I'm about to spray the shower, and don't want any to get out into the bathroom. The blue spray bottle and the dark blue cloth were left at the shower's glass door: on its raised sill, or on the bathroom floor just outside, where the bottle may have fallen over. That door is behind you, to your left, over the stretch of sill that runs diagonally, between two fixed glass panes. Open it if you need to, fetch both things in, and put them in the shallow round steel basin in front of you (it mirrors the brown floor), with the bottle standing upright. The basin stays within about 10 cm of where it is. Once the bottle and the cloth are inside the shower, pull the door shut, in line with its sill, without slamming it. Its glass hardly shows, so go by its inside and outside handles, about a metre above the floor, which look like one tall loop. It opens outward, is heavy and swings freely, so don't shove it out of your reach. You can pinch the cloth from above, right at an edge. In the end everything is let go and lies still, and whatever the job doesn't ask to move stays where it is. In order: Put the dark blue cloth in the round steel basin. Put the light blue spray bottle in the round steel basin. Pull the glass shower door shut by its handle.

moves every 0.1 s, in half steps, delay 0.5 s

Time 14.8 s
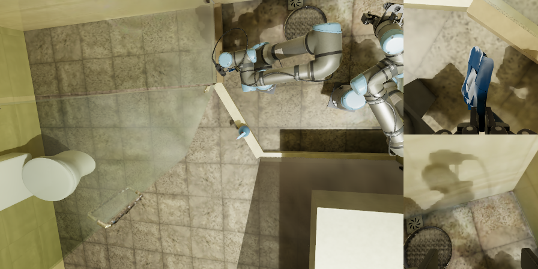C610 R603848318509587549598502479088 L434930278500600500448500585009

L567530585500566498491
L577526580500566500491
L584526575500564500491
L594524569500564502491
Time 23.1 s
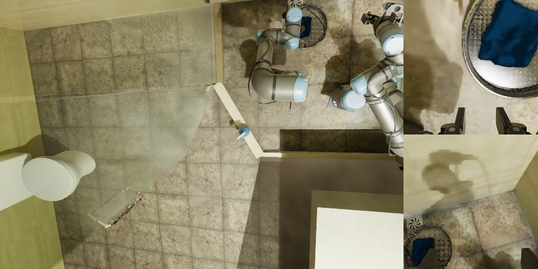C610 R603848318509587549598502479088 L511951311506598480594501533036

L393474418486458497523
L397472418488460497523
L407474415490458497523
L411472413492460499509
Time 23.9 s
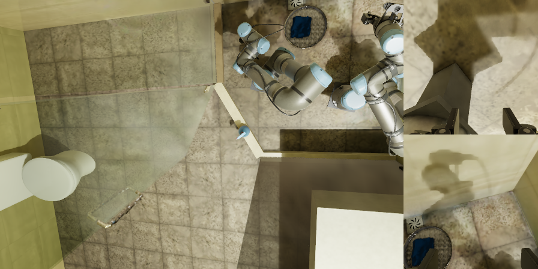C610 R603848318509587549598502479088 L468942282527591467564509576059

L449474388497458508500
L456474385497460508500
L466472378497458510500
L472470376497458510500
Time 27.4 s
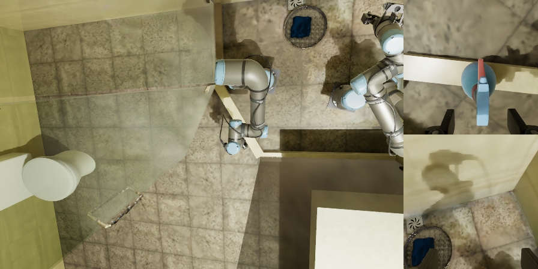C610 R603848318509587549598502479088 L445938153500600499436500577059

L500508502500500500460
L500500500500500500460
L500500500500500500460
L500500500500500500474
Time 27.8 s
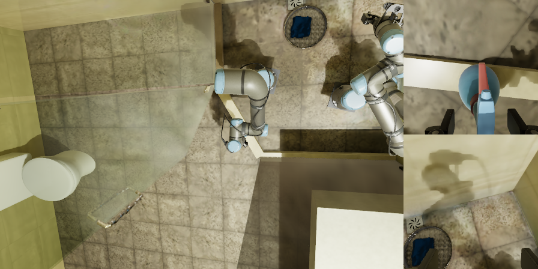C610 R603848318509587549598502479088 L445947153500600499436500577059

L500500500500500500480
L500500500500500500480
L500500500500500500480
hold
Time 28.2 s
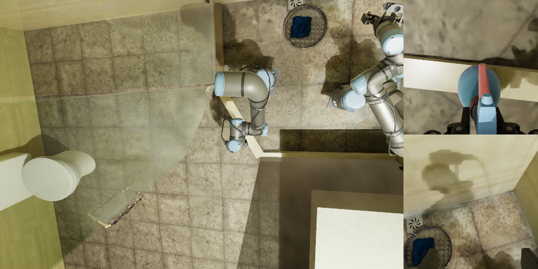C610 R603848318509587549598502479088 L445948153500600500436500577020

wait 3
L500486500
L500472500
L500444498
L500426496
L500414496
L500416496
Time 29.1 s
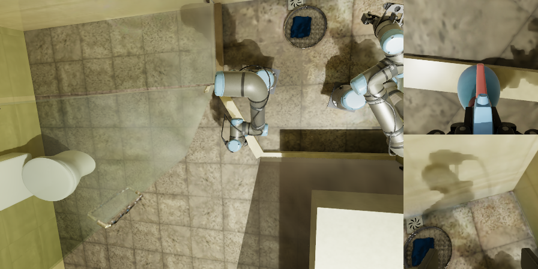C610 R603848318509587549598502479088 L445948153500600500436500577020

L500430498
L500444498
L500470498
L500484496
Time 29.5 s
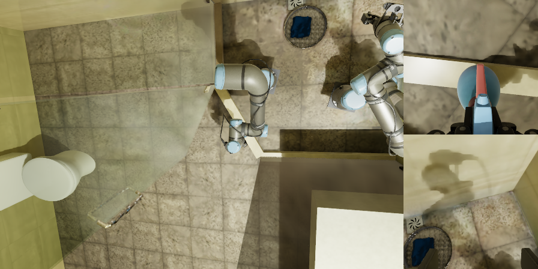C610 R603848318509587549598502479088 L445936153500600500436500577020

L500496498
hold
hold
hold
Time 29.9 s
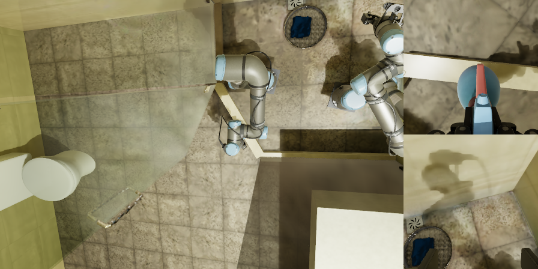C610 R603848318509587549598502479088 L445926153500600500436500577020

L492494523500504500490
L486492549500506500490
L477490588502512500490
L473490607502514500490
L467490633502520500490
L464490647500522500490
L463494660500526500490
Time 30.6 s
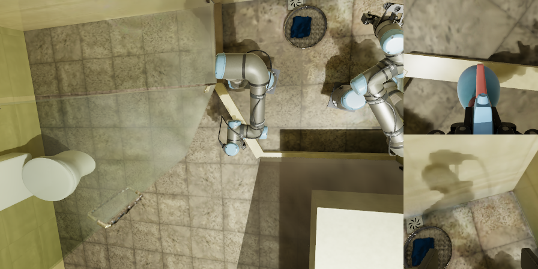C610 R603848318509587549598502479088 L444925157500600500437500578020

L465496661500528500490
L469502665500530498490
L474504667498532498490
L480510666498536498490
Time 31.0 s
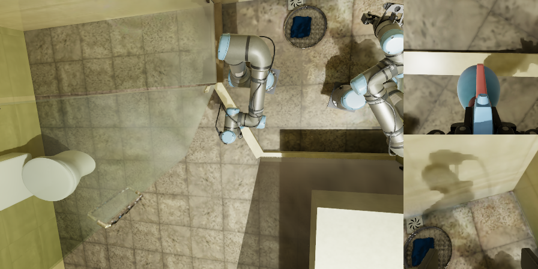C610 R603848318509587549598502479088 L438923182500600500448500585020

L485512666498540500490
L489514661500544500490
L491512657500546500490
L496514645500546500490
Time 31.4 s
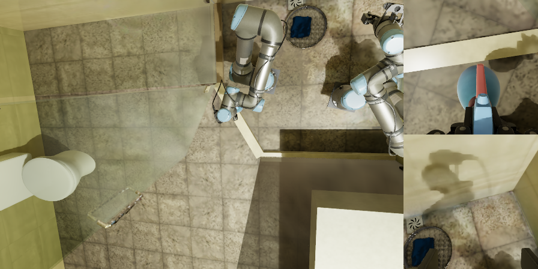C610 R603848318509587549598502479088 L433922209501600500463501593020

L501514636500546500490
L506516626502546500490
L510518622502546500490
L516522619502546500490
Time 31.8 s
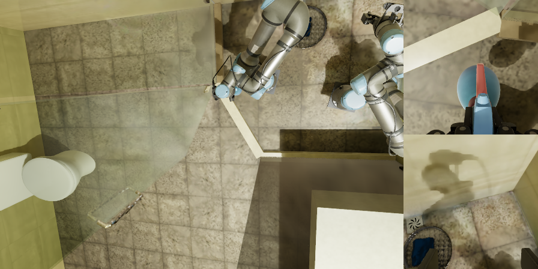C610 R603848318509587549598502479088 L430924238500600499489501599020

L522524621502546498490
L532528620502548498490
L538530619500548498490
L552530618500550500490
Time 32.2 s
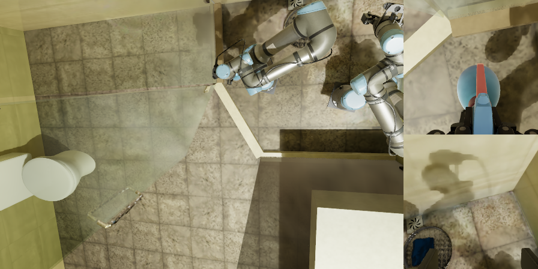C610 R603848318509587549598502479088 L431926262500600499518501598020

L562530619500550498490
L582526614500550500490
L595526611498550500490
L616520599500552500490
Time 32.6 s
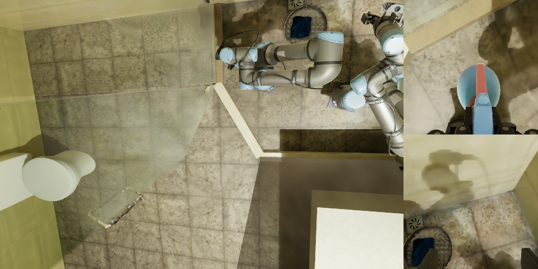C610 R603848318509587549598502479088 L437932287500600500550500587020

L628516592500554500490
L643508577500554500490
L650504570500554500490
L657500557500554500490
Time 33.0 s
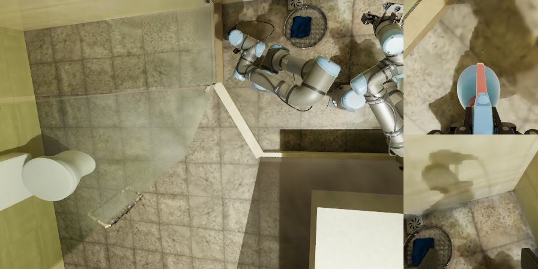C610 R603848318509587549598502479088 L449936305500600500572500570020

L659500551500554500490
L662498541500552500490
L662498537500550500490
L665498531500550500490
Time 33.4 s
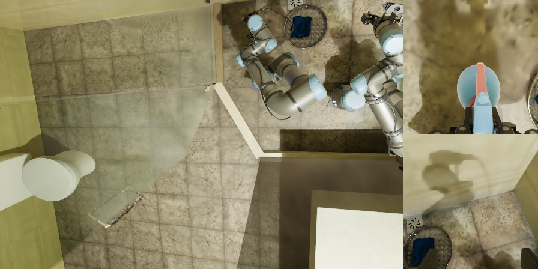C610 R603848318509587549598502479088 L474938320500600499591500541020

L665498529500550500490
L665500525500548500490
L663502525500548500490
L650508518500544500490
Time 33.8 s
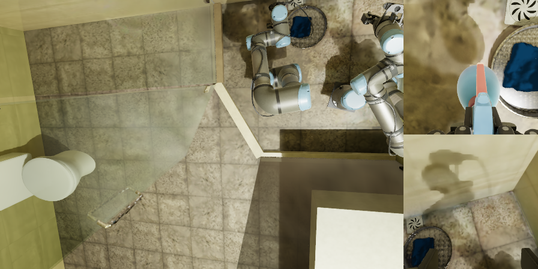C610 R603848318509587549598502479088 L503938328500600499600500509020

L638512513500540500490
L611524505500532500490
L595534502500526500490
L552546500500516500490
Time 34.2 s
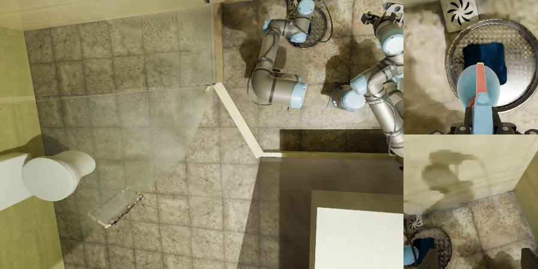C610 R603848318509587549598502479088 L533937333500600500598500478020

L526552500500508500490
L504536500
L502518498
hold
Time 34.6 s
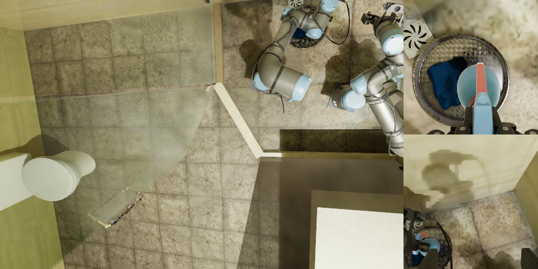C610 R603848318509587549598502479088 L555941335500600500590500457020

hold
L500510498
L502520498
L502532498
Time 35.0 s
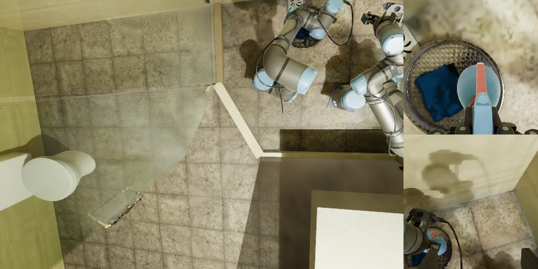C610 R603848318509587549598502479088 L558947335500600500589500454020

L500536498500498500490
L500538498
L500536498
L500532498
L500526498
L500520498
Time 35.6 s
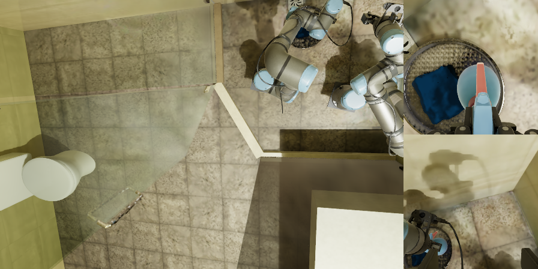C610 R603848318509587549598502479088 L559952335500600500589500454020

L500516498
L500510498500500500536
L500504498500500500536
L500502498500500500536
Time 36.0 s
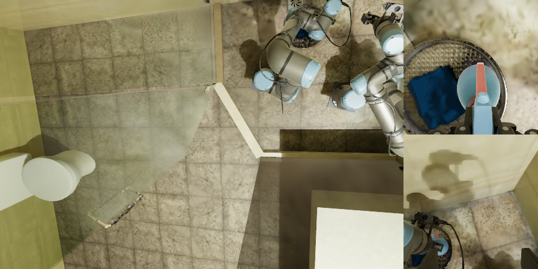C610 R603848318509587549598502479088 L559958335500600500589500455020

L500502498500500500525
L500502498500500500512
hold
hold
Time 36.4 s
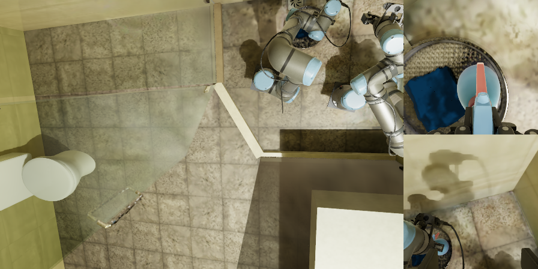C610 R603848318509587549598502479088 L559959335500600500589500455030

hold
hold
hold
hold
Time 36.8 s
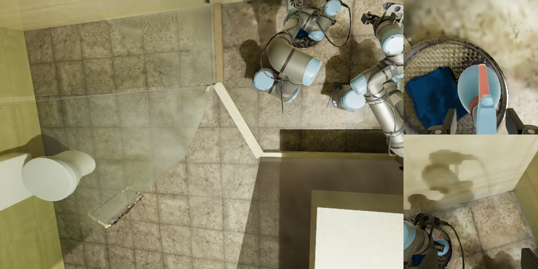C610 R603848318509587549598502479088 L559959335500600500589500455056

hold
L500486500
L500472500
L500442502
L500424504
L500414504
L500418502
L500434504
L500448504
L500472504
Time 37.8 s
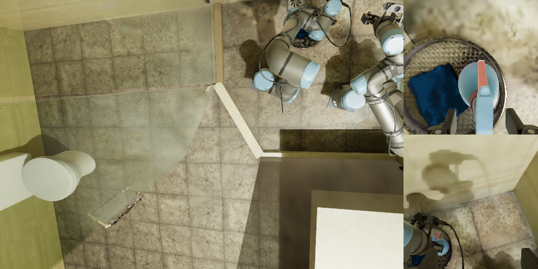C610 R603848318509587549598502479088 L559951334500600500589500455056

L500486502
L500496502
L500496502
L500496502
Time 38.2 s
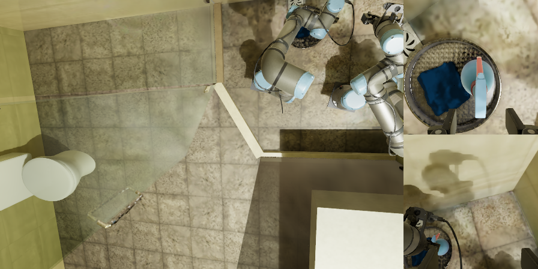C610 R603848318509587549598502479088 L559940334500600500589500455056

L500496502
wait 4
L484476499498494502500
L470452498496490502500
L423438488491474509500
L388442477485462511500
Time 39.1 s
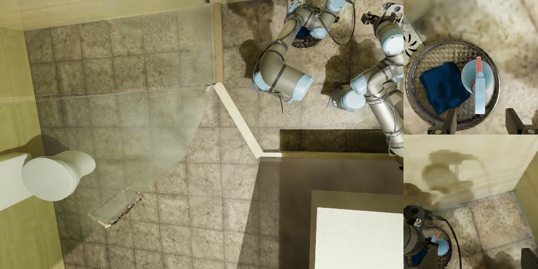C610 R603848318509587549598502479088 L559938335500600500589500455056

L346442462481446518500
L333442451479440518500
L327440440480438522500
L328440438480438522500
L332436435482440522500
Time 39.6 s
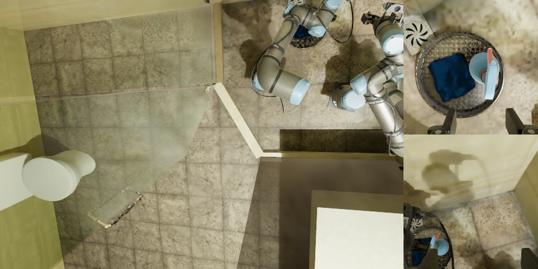C610 R603848318509587549598502479088 L547928333496600494595502468056

L332434435482440522500
L334430433484440521500
L334428433484440523500
L339426427486440523490
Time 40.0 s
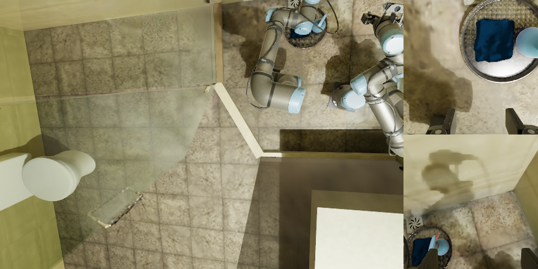C610 R603848318509587549598502479088 L516917323488597479599513504056

L343426421484440523490
L348424412488440523491
L352422408490440523500
L361418399494442527500
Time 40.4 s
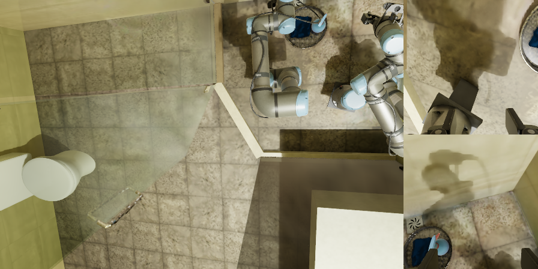C610 R603848318509587549598502479088 L482903309487591461585530542055

L367414393496442528500
L380408383501444536500
L388404379503444540500
L405400373506448548500
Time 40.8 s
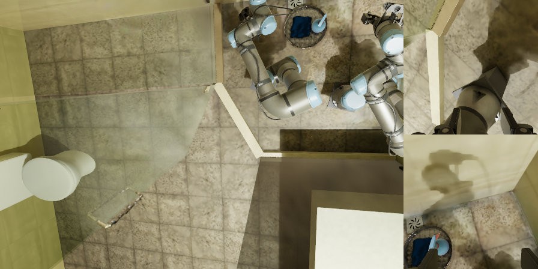C610 R603848318509587549598502479088 L457890296490587451562544565046

L417398372506450552500
L440398375505452558500
L450398378503454560500
L464398381499456560500
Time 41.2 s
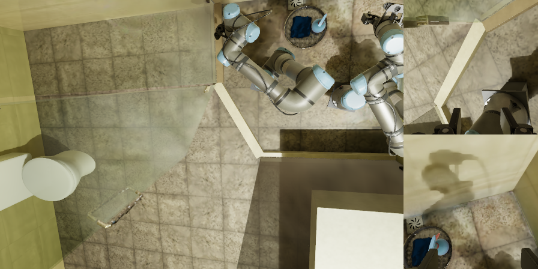C610 R603848318509587549598502479088 L435874275490584447525553581046

L470398382497458558500
L474398382495456559500
L472396380495456559500
L467394372491456559500
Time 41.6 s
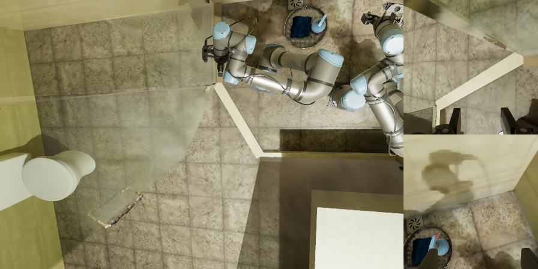C610 R603848318509587549598502479088 L421853249476580444475550583046

L465390366489458557500
L456390357484464555500
L448392354484470553500
L435394349480480550500
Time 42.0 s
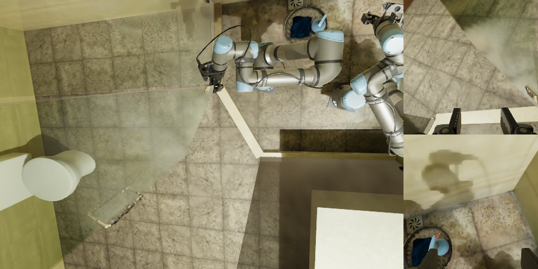C610 R603848318509587549598502479088 L416836230465568435441538571046

L429400349480488546500
L425404348477496540500
L425406350477502536500
L423408348475508534500
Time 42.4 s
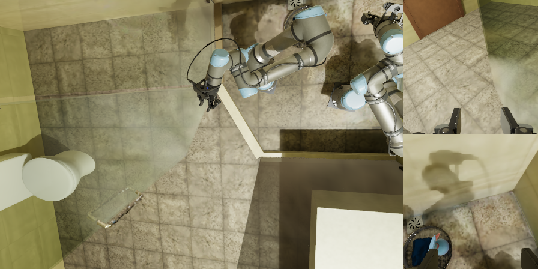C610 R603848318509587549598502479088 L409815205461548421416516551046

L421410348475512534500
L419412346473518534500
L419414346471522533500
L419416346469528533500
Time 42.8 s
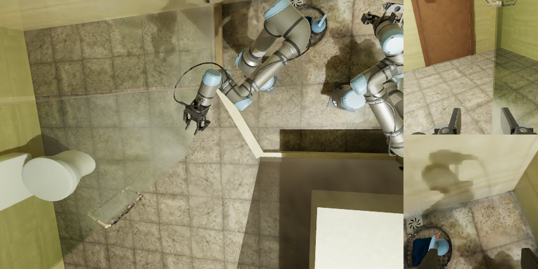C610 R603848318509587549598502479088 L396797177455525414411499546046

L415418348466532531500
L416426358464536529500
L417434368462538527500
L431454395466534523500
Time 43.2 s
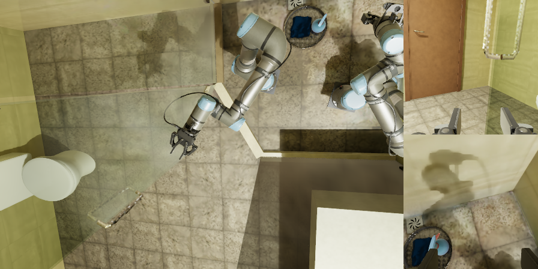C610 R603848318509587549598502479088 L381779150443498418418489556046

L441466417469530519500
L458484447477522512500
L467490463481518508500
L484500481490510503500
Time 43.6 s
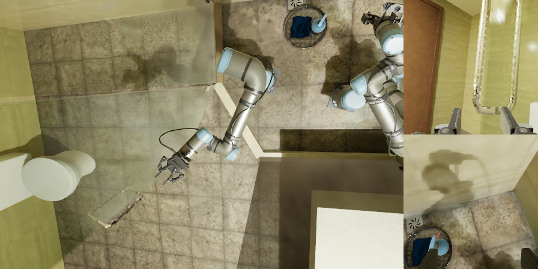C610 R603848318509587549598502479088 L366765124430469435435490575046

L493500491496504500500
L500504496
hold
hold
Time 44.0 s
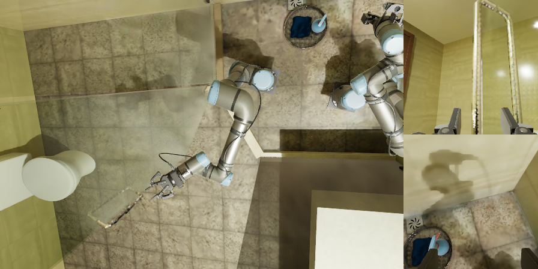C610 R603848318509587549598502479088 L357759113425453454448499586046

hold
L490496495
L481492488
L468486479
